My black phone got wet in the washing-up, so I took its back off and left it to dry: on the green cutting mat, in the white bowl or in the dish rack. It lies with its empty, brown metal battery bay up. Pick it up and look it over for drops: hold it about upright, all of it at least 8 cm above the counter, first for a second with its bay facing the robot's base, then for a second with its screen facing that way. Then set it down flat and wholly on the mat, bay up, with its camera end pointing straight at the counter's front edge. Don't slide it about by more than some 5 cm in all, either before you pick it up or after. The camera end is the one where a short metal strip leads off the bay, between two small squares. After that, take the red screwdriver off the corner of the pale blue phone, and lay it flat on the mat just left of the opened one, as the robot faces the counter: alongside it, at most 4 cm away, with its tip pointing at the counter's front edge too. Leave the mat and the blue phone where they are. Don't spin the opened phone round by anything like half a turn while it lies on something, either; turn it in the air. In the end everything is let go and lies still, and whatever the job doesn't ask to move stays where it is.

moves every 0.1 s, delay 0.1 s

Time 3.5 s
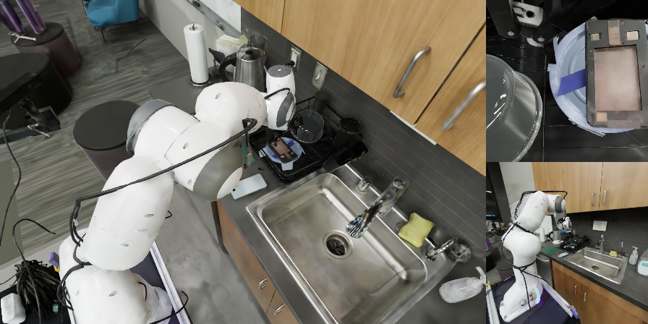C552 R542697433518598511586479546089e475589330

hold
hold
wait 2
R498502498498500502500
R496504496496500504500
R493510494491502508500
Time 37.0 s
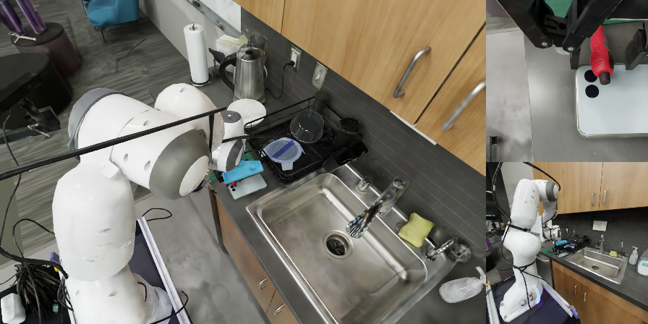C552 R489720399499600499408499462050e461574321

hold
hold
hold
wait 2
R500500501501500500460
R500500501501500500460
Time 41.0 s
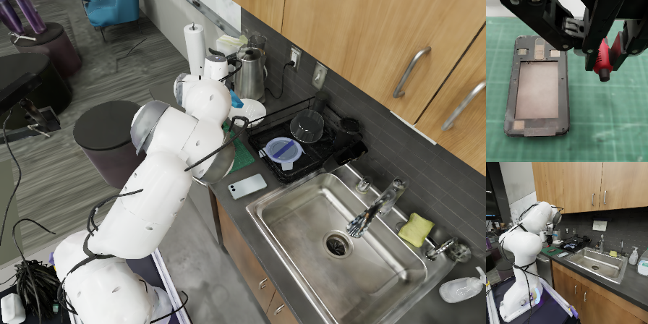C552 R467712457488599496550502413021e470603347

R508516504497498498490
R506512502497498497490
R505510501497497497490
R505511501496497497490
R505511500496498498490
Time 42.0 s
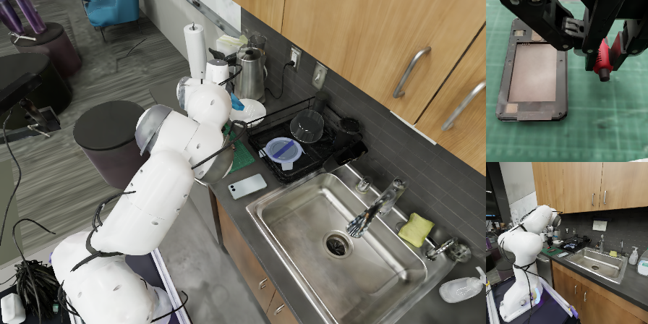C552 R468717458490599492552499415021e469609351

R501498499
R500498499
R499499498
R499499498
R499499498
R499499498
R499499498
R499499498
R499499498
R499499498
R499499498
R499499498
R499499498
R499499499
R499498499
hold
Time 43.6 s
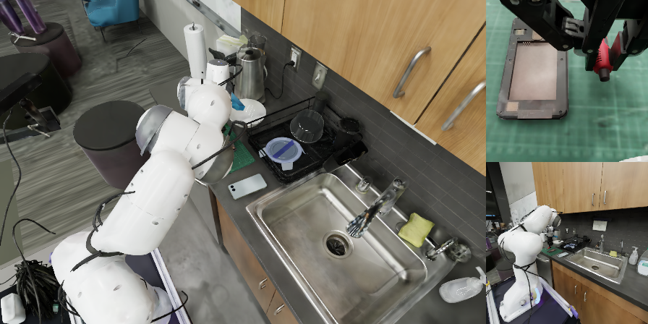C552 R469717458490599492552499415021e469610351

hold
hold
hold
hold
hold
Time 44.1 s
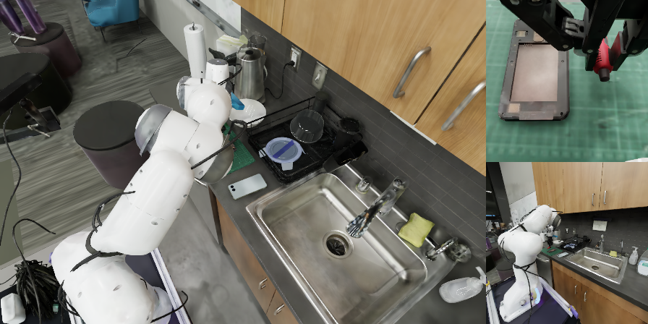C552 R469717458490599492553498415021e469609350

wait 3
R500502501
R500504501
R500507501
R500510502
R500512502
R501514504
R502516504
R502514505
R503513505
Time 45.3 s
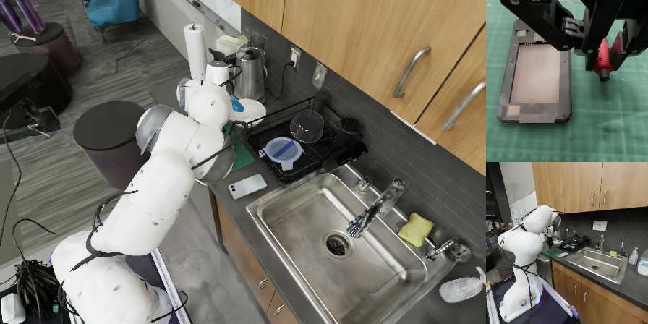C552 R468719457489599491553498415021e469609350

R503512506
R503510506
R503509506
R504508506
R504508506
R504508506
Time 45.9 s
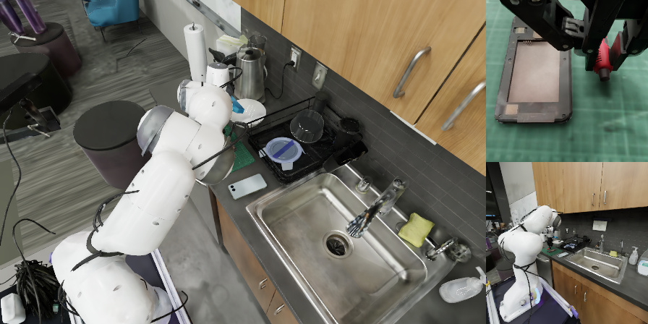C552 R468720457489599492553499415021e469610351

R503508505
R502506505
R501503505
R501500504
R500499504
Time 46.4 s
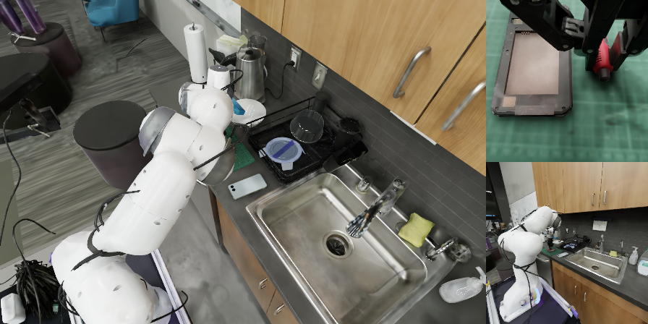C552 R469722457489599492552499415021e470611351

R500498502
hold
hold
R500500498
R501500498
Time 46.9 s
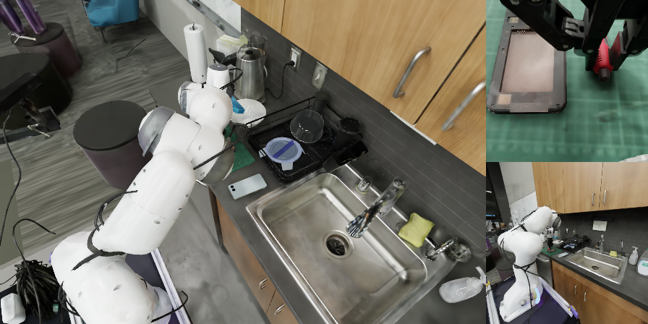C552 R469722458490599493552499415021e469612351

R500500498
R500500498
R500500498
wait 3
R500499499500500500516
R500499499500500500516
R500499499500500500516
R500499499500500500508
hold
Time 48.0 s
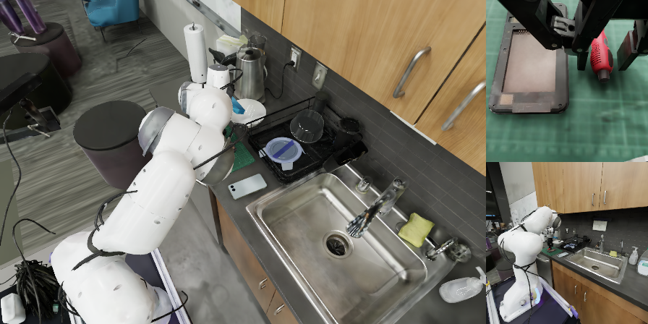C552 R469722458490599493552499415036e469612351

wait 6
R500494500
R501490500
R501475500
R500461500
R497447498
R495439496
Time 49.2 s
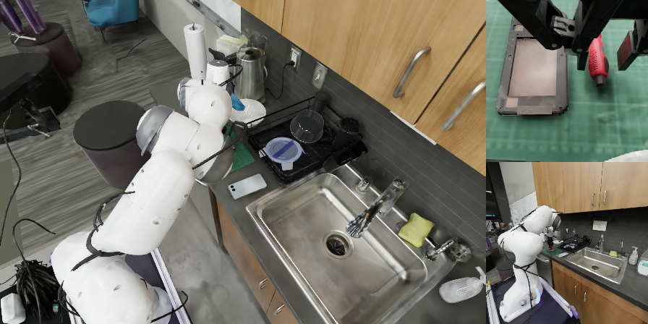C552 R469716459491599493552498415036e469609351

R492443493500501502540
R490451491500501503540
R490467490499501503540
R490479489499500503540
R491491491499500503533
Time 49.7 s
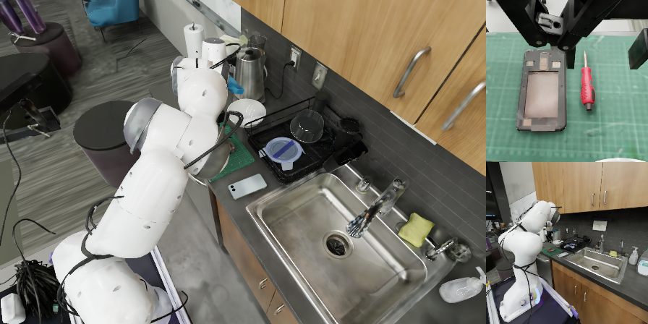C552 R468697459492599493552498415061e467601347

R492497492500500503524
R493499493500501503515
R494499494500501503506
R495498495
R494498495
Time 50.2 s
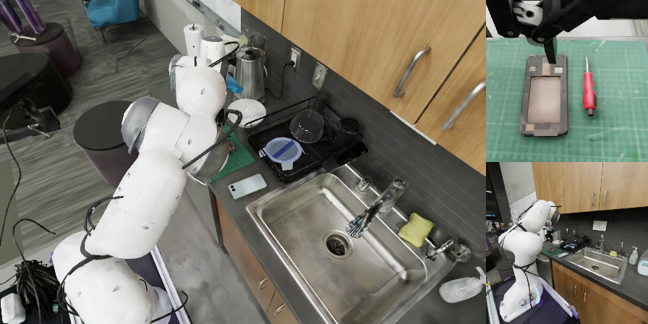C552 R468696458492599492552498415090e467600346

R496498496
R497498498
hold
hold
R500501502
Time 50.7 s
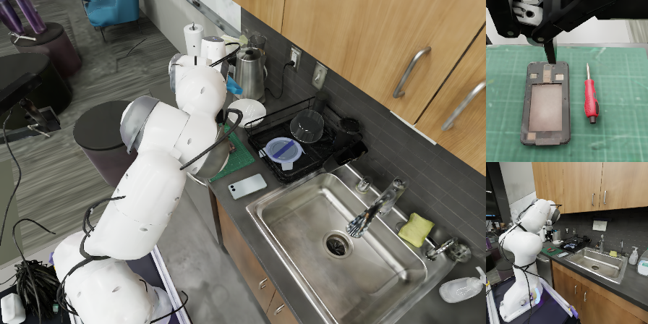C552 R466695456489599492551498414090e467598345

R500502502
R501501502
hold
hold
hold
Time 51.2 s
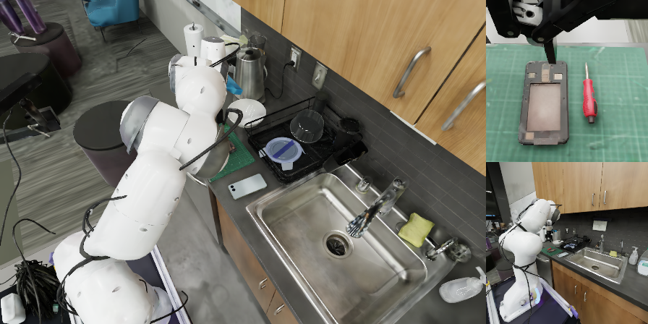C552 R466696456489599493551499414090e467598345

hold
hold
hold
hold
hold
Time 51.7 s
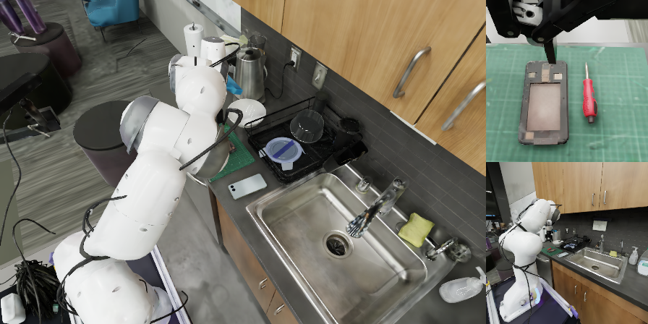C552 R466696456489599493552499414090e467598345

hold
hold
hold
hold
hold
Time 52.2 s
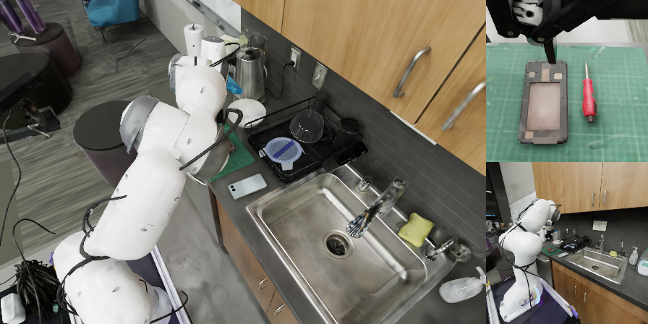C552 R466695456489599493552499414090e467598345

done
